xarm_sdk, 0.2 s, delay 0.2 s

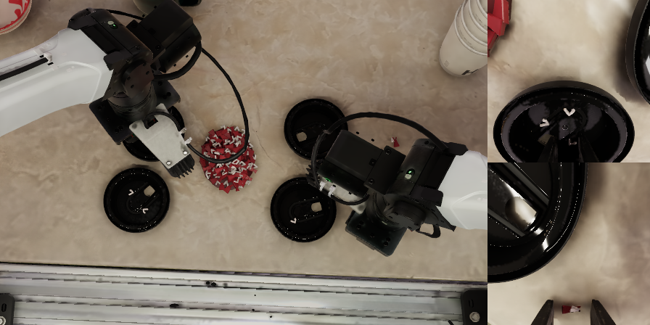R 131 -186 13, 0 0 -100, 83 -55 0, 32. L 272 133 16, 0 0 -100, -60 80 0, 20. Camera 1 6 860, 24 -2 -97, -1 -100 1
right.set_servo_cartesian([131.0, -186.0, 13.0, -180.0, 0.1, 56.5])
right.set_gripper_position(290)
left.set_servo_cartesian([271.8, 132.7, 16.3, 179.9, 0.2, -142.9])
left.set_gripper_position(178)

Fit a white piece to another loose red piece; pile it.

right.set_servo_cartesian([129.0, -187.7, 10.0, -180.1, 1.2, 57.0])
right.set_gripper_position(242)
left.set_servo_cartesian([269.1, 134.8, 9.3, 178.9, -0.3, -142.9])
left.set_gripper_position(179)
